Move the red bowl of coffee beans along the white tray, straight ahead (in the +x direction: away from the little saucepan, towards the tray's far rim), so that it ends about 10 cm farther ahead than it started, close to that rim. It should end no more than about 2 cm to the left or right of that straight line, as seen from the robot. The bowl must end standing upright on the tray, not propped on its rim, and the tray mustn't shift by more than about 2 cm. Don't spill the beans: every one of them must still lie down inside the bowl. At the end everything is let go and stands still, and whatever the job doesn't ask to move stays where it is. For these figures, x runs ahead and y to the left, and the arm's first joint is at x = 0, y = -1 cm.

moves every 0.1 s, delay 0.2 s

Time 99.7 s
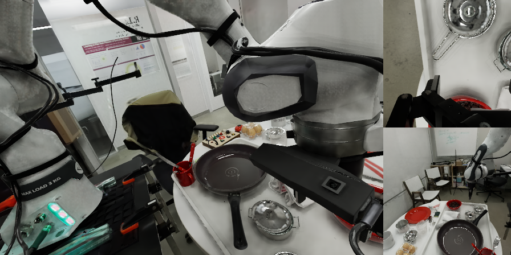C520 R540584300500600500460500592088e460437324

R503502500
R503502500
R503502500
R503502500
R502502500
R502503500
R501503500
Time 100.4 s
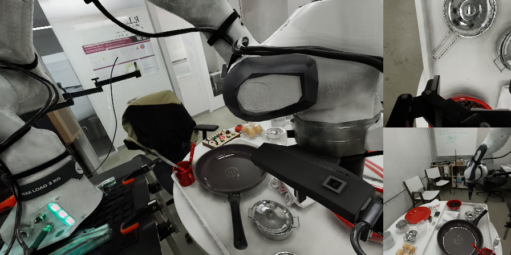C520 R540584300500600500460500592088e460437324

R501502500
hold
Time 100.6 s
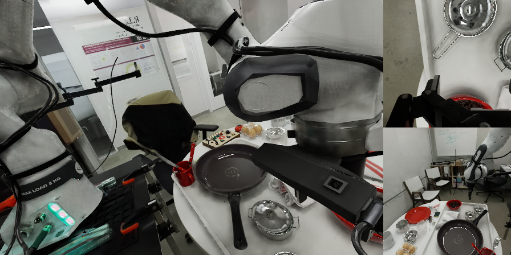C520 R540584300500600500460500592088e461438324

hold
hold
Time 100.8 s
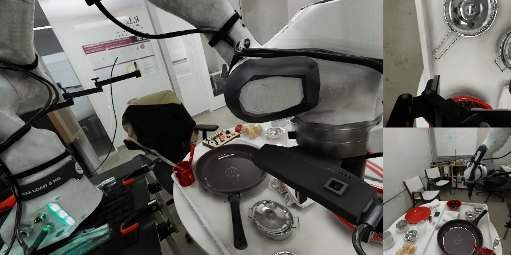C520 R541585300500600500460500592088e461438324

hold
